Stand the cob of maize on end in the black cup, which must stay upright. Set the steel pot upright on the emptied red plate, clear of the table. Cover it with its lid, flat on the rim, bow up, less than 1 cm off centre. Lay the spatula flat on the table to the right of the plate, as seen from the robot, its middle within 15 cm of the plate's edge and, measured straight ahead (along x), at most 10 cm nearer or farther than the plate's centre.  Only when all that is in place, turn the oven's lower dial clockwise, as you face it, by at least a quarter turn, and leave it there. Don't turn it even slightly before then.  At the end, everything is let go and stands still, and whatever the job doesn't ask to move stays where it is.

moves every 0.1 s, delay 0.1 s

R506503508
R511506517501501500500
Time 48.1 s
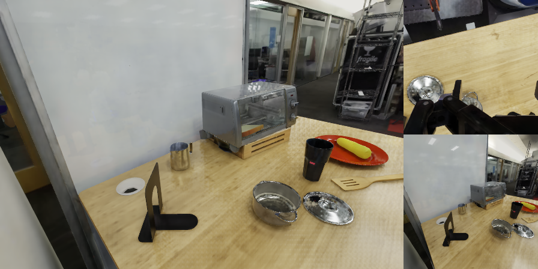C524 R583524307481597482417474450088e694457249

R523513535503503499500
R533518551505504499500
R542523563506505499493
R546525569507505499493
R548527571507506499491
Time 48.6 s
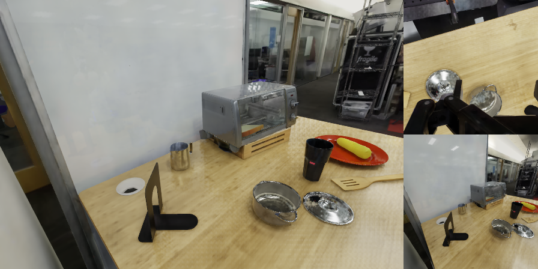C524 R592530320482597486414478455083e693457248

R549528571508506498500
R549529571508506497494
R549530571508506497500
R549531571508507497495
R549531571508507497500
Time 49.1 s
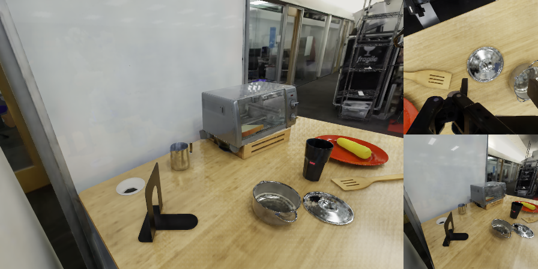C524 R610539345483599497409483462074e687455248

R550532571508507496495
R550533571508507496500
R550534572508507496494
R550535572507507495500
R550536572507506495495
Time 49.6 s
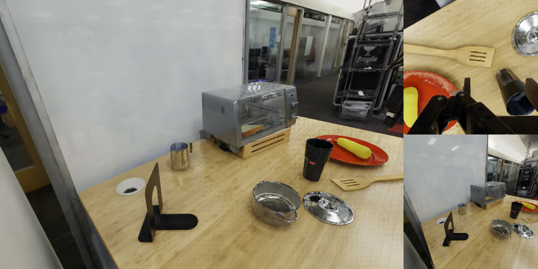C524 R628551369486599509405489472066e677448257

R550536574507506495500
R550537576506506495500
R550539577506506494500
R548541575506505494500
R545542573505505495500
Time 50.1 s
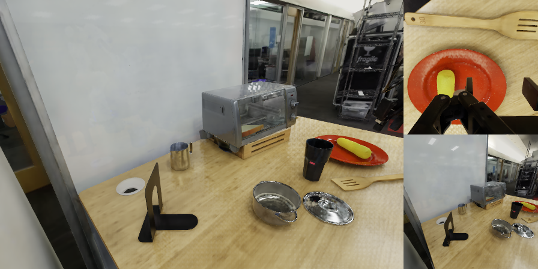C524 R645563393491598519402494481063e668443278

R538539565504504496500
R533535558504503496500
R524527547503502497500
R517520538503501498500
R511511527
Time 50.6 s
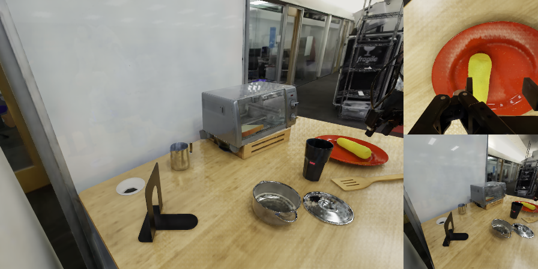C524 R657576411496597524401499487063e660445301

R507504518
R505499512
R504497509
R504497508
R504497507
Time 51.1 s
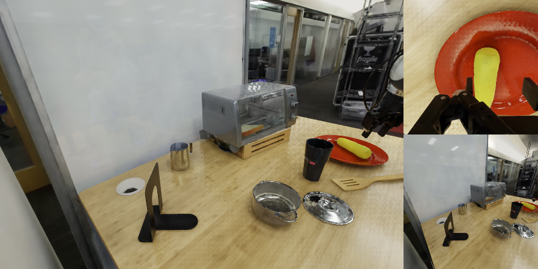C524 R658579414497597524401500488063e657447307

R503498506
R502500504
R501501503
hold
hold
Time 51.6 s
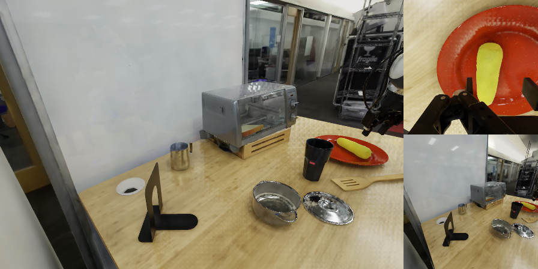C524 R659578416496597526401500487063e657447307

hold
hold
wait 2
R499511503
R499522508
R498536510
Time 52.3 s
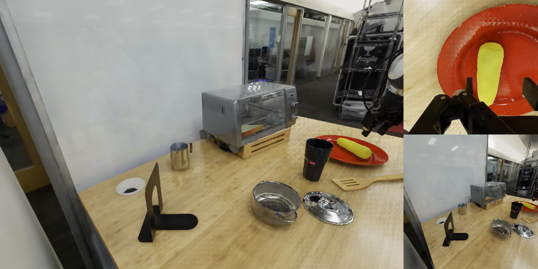C524 R660579417496597526401499487063e656448309

R498547512
R498548511
R500545510
R501534508
R501525508
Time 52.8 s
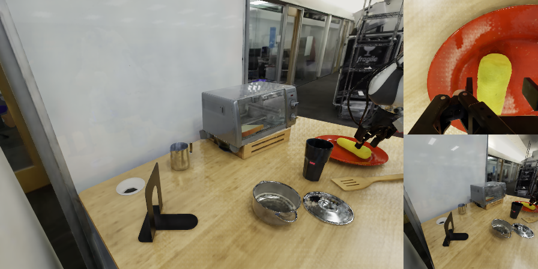C524 R659594419497597525401500487063e651453320

R500514505
R500507502
R499502499500499501460
R499499497500499501460
R498499497500500501460
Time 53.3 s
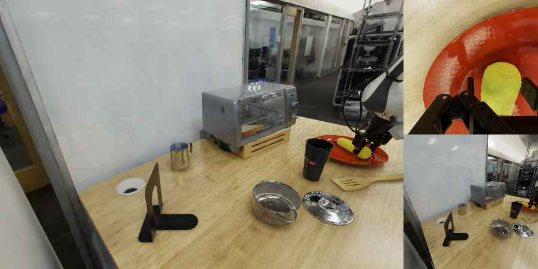C524 R659599420497597525401501487056e650456325

R498499497500500501460
R498499497500500501460
R498499497500500501466
R498499497500500501466
R498499497500500501466
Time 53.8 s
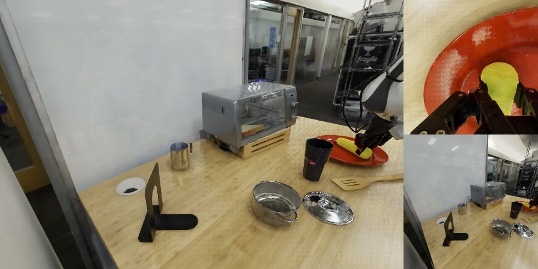C524 R659599420497597525401501487034e650456325

R498499497
R498499497
R498499497
R498499496
R499499496
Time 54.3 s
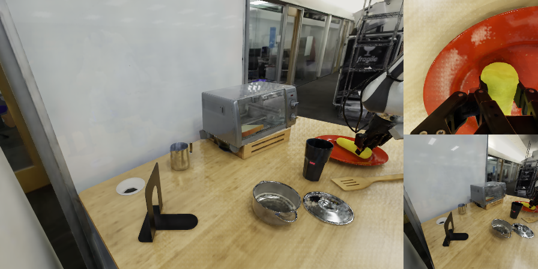C524 R659599420497597525401500487034e651456325

R499499497
R500499497
R501499498
hold
hold
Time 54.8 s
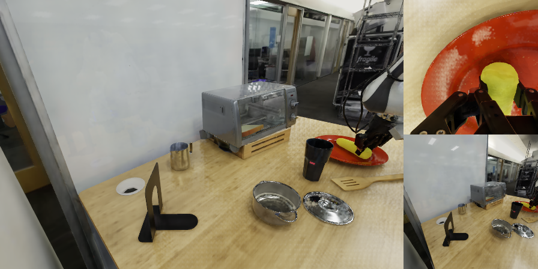C524 R659599419496597525401500487034e651456325

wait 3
R497488498
R493478496498501500490
R482458488490506504490
R471442480482511508490
R462429474474516511490
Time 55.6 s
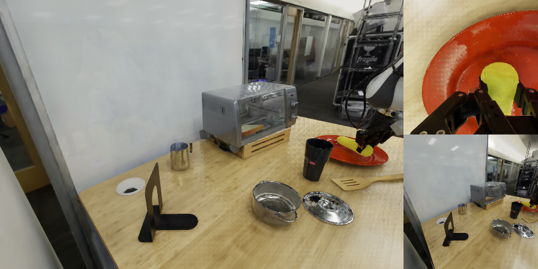C524 R657594417495598520401498488034e651454320

R460421473470519512490
R460421472466522512490
R462425473463523511490
R462431475461523511490
R459436478460524511490
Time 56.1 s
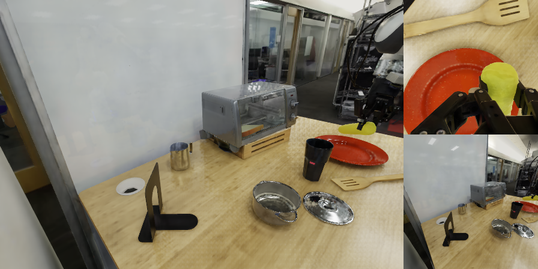C524 R641566404476596484403478515034e656447308

R456440480459524511490
R455444483458524511490
R451449483458523511490
R447451482457523511490
R440460482459522510490
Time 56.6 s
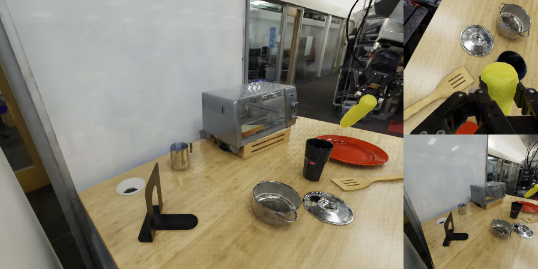C524 R622541392449571452418476552034e655449313

R433468483460520509490
R436487490465517507490
R440503496469514506490
R454513500476510503490
R466517503481507501490
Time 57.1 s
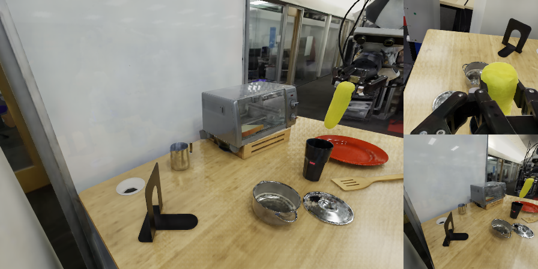C524 R599531386428539443435489575034e652452319

R480512503486504499490
R489506503490502498490
R494502503493501497490
R496500503494501497490
R497499503494501497490
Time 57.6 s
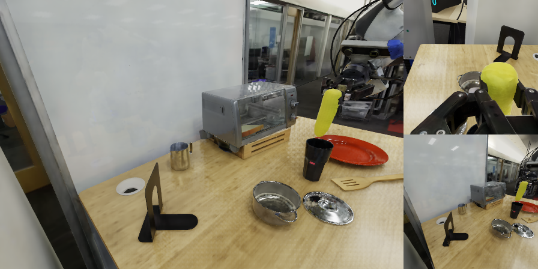C524 R593535386424532443438494579034e650455323

R497500502494501497490
R497500502495500497490
R498501503497500498490
R498502503
R499502502
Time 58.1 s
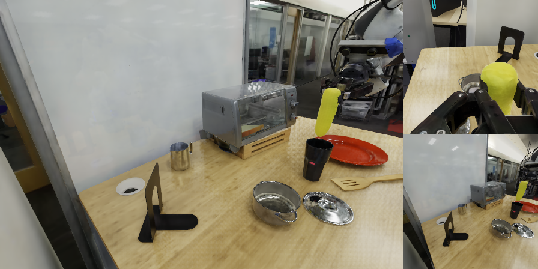C524 R592534387424531442439500579034e650455323

R500502501
hold
hold
hold
hold
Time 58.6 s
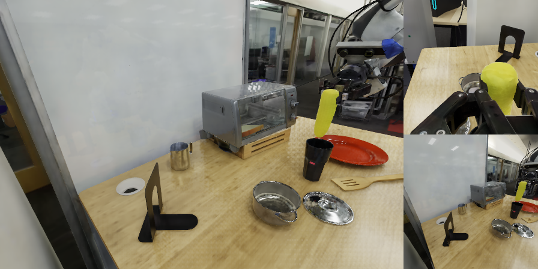C524 R592535387425531442439500579034e649456324

hold
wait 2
R499511501499500500490
R498523504
R499541505497500500490
R499556506496500499490
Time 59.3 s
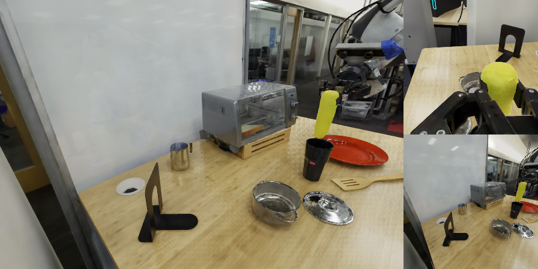C524 R592537387425530442439502579034e648457326

R499564506
R499566506
R499557506
R498547506
R498534506
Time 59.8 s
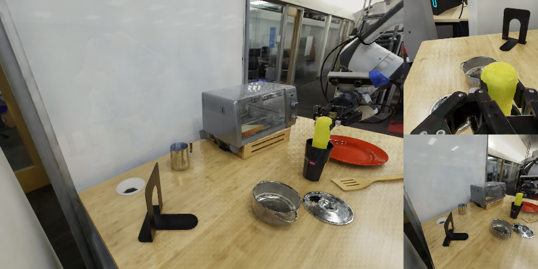C524 R592557387425528440439507579034e645465335

R498525506
R500517504503500501490
R501511502503500501490
R502508501503500501524
R503506500503500501524
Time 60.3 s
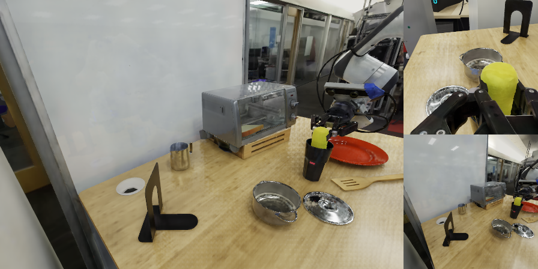C524 R592564387425528440439507579034e643469338

R503506500503500501524
R503506500502500501517
R503506500502500501509
R503506500
R503506500
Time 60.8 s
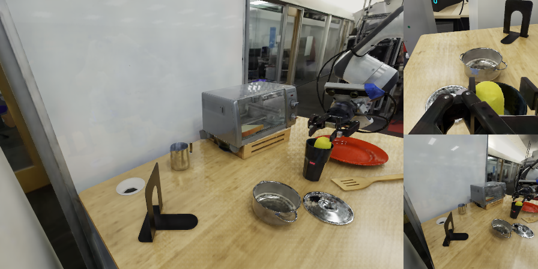C524 R592564387425528440439507579058e643469338

R502506500
R502505500
R502504499
R502503498
R501502497
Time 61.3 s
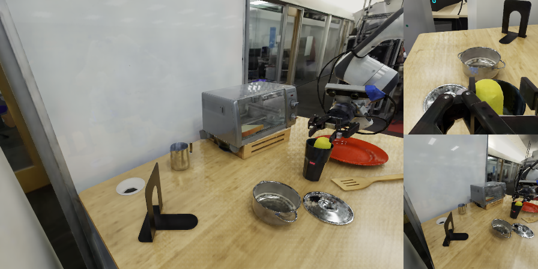C524 R592565388425528440439505579058e644469339

R501501497
R501500497
R501500498
hold
hold
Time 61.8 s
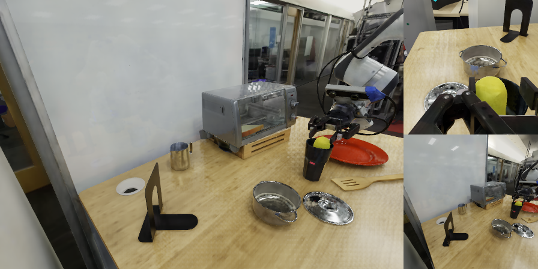C524 R593566387425528440439505579058e644469338

R502488500
R504478500
R502464489508496496500
R500452478516492491500
R490453462524487486491
R480457450530485483491
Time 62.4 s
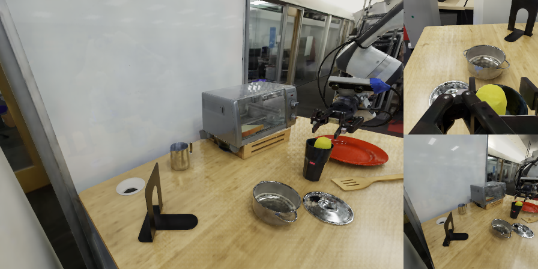C524 R594560386430537439434501575057e645463332

R470475445532484481486
R466492444533484481494
R466511450533484481489
R468525457532484481494
R471534463532484481489
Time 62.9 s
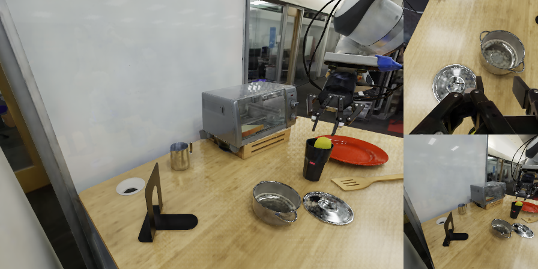C524 R582555370458576450416490554040e648447305

R471538468531484482494
R472537469530485483500
R472534469529486483500
R475527468525489486500
R477521468522491488500
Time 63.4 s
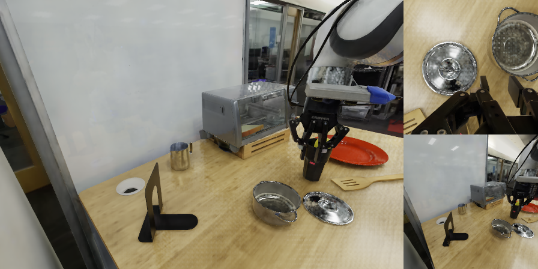C524 R570569358489597481404494527031e648445295

R483513473516494492500
R489508479512497494500
R496503489506500496500
R501501496503502498500
R502500499501503499500
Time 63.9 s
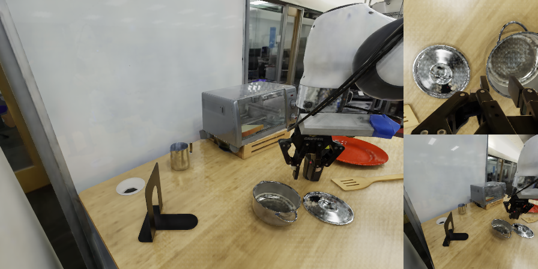C524 R563573349500600499401500516031e646445291

R503500500500504500500
R503500500500504500500
R503500499500504500500
R503500500500503500500
R502499500
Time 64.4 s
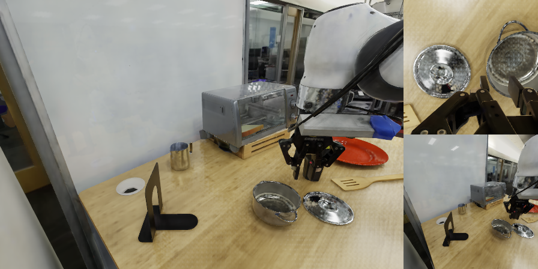C524 R563574349500600500401500517031e646445291

hold
hold
hold
hold
hold
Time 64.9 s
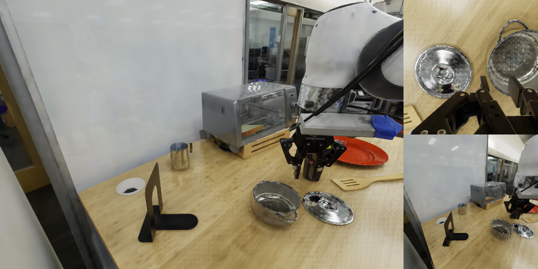C524 R564573349500600500402500519031e646445291

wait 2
R499512502
R497524503
R496538504
R495550504
R495551504
R496548504
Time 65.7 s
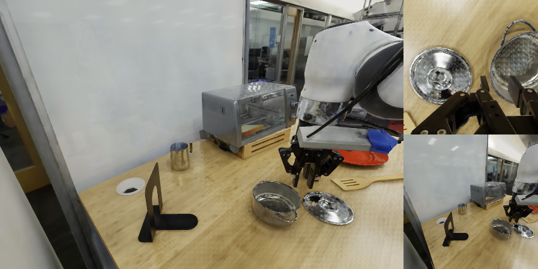C524 R564581349499600501402499518031e642446294

R496538504
R496530504
R497520502
R498513501
R499508500500501500468
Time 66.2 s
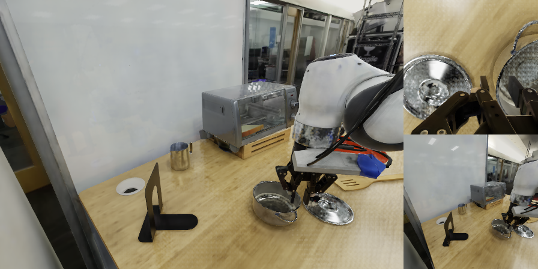C524 R564593349500600500402500518031e635449299

R501505500500501500468
R501505500500500500471
R500504500500500500481
R499504501500500500490
R499503501
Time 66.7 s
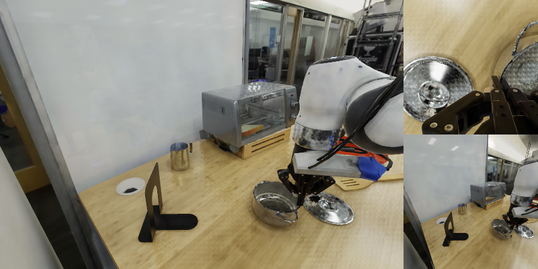C524 R564594349500600500402500519004e635449299

R499503501
R500503501
R500503501
R500503501
R500503501
R500503501
R500503501
R500503500
R500503500
R500503500
R502492502
R504481503
R510457507499502499496
R516434511499503499496
R525413517500504500496
R533402520500504501496
R545404523500504501496
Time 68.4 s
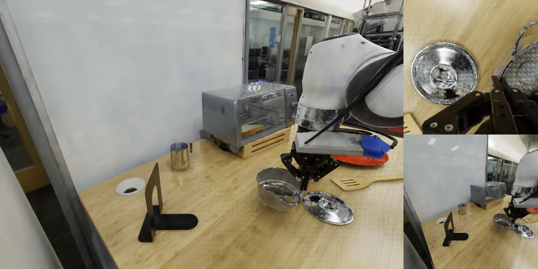C524 R568581354501600500403501523004e642446295

R553410526499503501496
R561423531499503501496
R566435536499503501496
R570449539499503500496
R572458541499503500496
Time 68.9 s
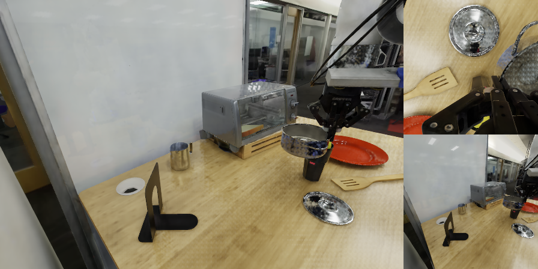C524 R587554368500600501405500531004e660443284

R573469543498503500496
R573476544498503501496
R573485546498503501496
R572491547499503500496
R570502548498502500496
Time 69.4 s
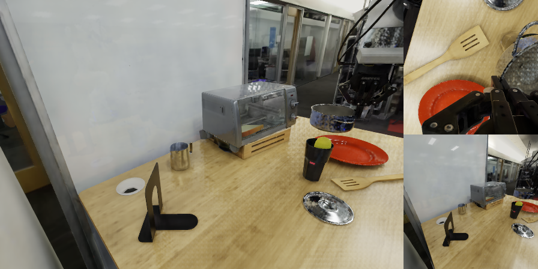C524 R616548386500600501408499540004e665443283

R567510550498502500496
R562522552499502500496
R558531554499503500496
R551543552499503501496
R545551551499503502496
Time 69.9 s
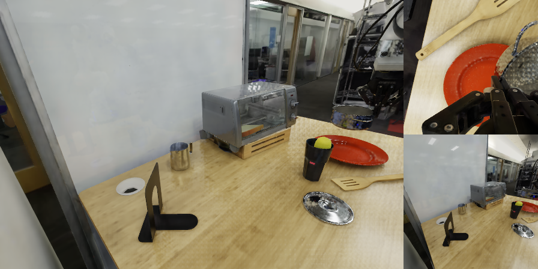C524 R644556402502600500411502546004e662444293

R538557550499502502496
R532560550499502502496
R524556544
R517552539500501503496
R509541530500500503496
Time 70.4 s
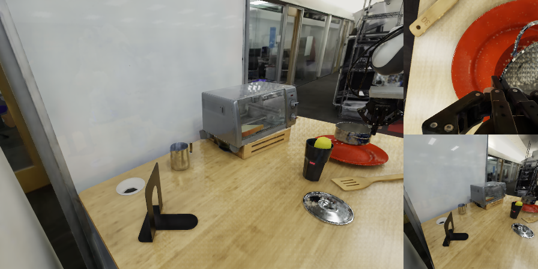C524 R660579416503600499414503551004e653451315

R503532524501499504496
R497521518501499504496
R494513514501498505496
R492505510501498505496
R491501507502498505496
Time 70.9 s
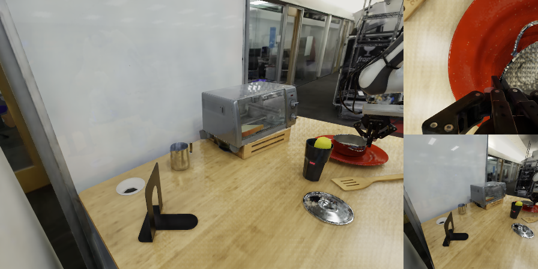C524 R664592421504600498415504552004e648458327

R491500503501498505496
R491501501501499504496
R491501500501499504496
R491501500501499504496
R491501500501499504526
R491502500501499504526
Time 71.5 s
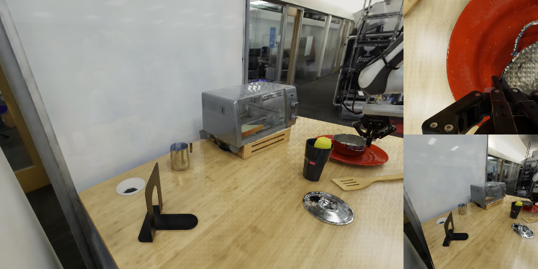C524 R664592422504600499415504552004e648458327

R491501500501499504524
R492499501501498504516
R495497501500499503507
R498496501
R499495500
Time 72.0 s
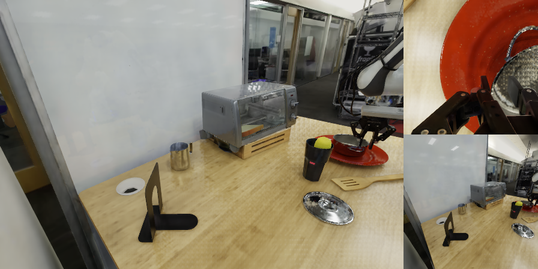C524 R662594422501600500414501552030e648458328

R499495500
R498495500
R498496500
R499497499
R499499498
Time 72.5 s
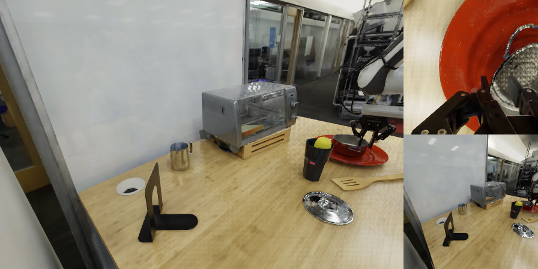C524 R662593422500600500414500551030e649458327

R500500498
hold
hold
R498489498
R496479496
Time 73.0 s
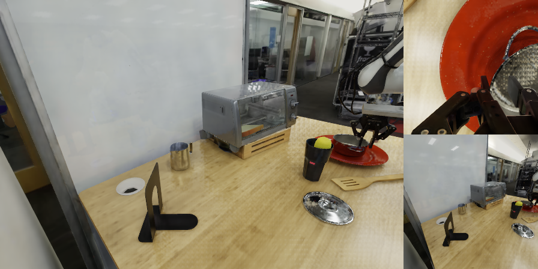C524 R662593422500600499414500551030e649457326

R481465485500493500500
R469456473501486499500
R453458457501475499500
R441464443501468499500
R436474433501462499500
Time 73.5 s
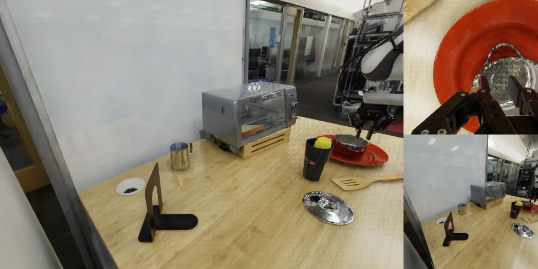C524 R652581417499600499408499538030e651452317

R437482429501459499500
R440488427501456499494
R442491427501454499494
R445495427502453499493
R446497427502453499500
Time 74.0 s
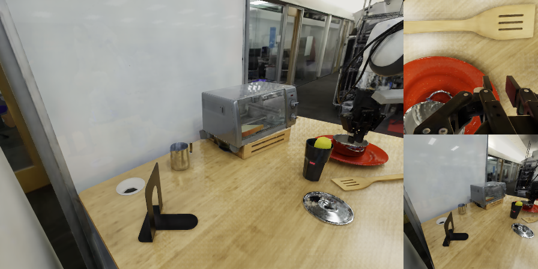C524 R626574394499600498401499486024e655445299

R447501428502453500500
R446504429502454500500
R446508435503457500500
R445511440503459500500
R450513451504466501500
